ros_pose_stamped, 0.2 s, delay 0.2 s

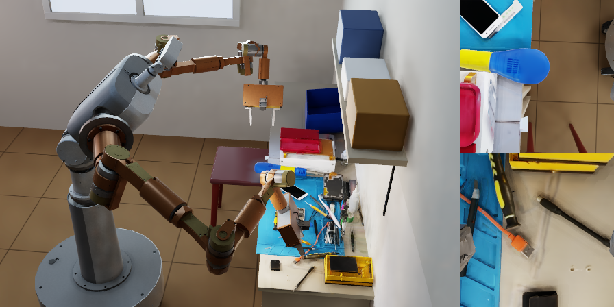R 830 -316 112, 43 1 -90, 2 -100 0, 70. L 681 239 223, 1 -44 -90, -100 -2 0, 79. Base. Camera 710 -1595 1325, -7 82 -56, 100 9 0
right_pose: {position: {x: 0.8304, y: -0.3158, z: 0.1116}, orientation: {x: -0.976, y: -0.010, z: -0.219, w: 0.003}}
right_gripper: {position: 0.0696}
left_pose: {position: {x: 0.6808, y: 0.2393, z: 0.2228}, orientation: {x: 0.695, y: -0.682, z: 0.161, w: 0.158}}
left_gripper: {position: 0.0791}
base: {forward: 0.0000, left: 0.0000, turn_left: 0.000}

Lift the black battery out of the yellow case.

right_pose: {position: {x: 0.8302, y: -0.3158, z: 0.1116}, orientation: {x: -0.976, y: -0.011, z: -0.219, w: 0.003}}
right_gripper: {position: 0.0694}
left_pose: {position: {x: 0.6811, y: 0.2394, z: 0.2229}, orientation: {x: 0.695, y: -0.682, z: 0.161, w: 0.158}}
left_gripper: {position: 0.0778}
base: {forward: 0.0200, left: 0.0023, turn_left: -0.002}
